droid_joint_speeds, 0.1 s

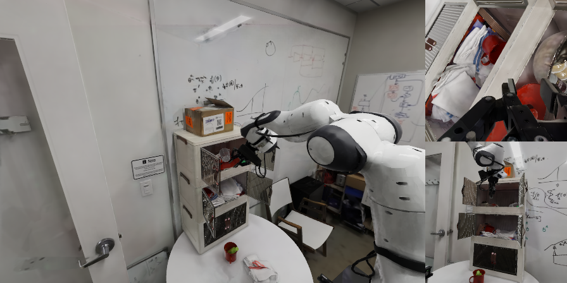R joints 21 18 -32 -105 59 138 1, 736 -29 666, 53 37 -76, 54 55 64, 34. Camera -21 505 1105, 84 -44 -31, -47 -88 -2

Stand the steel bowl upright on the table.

[-0.14, 0.13, 0.05, 0.17, 0.16, -0.16, -0.11, 0.61]
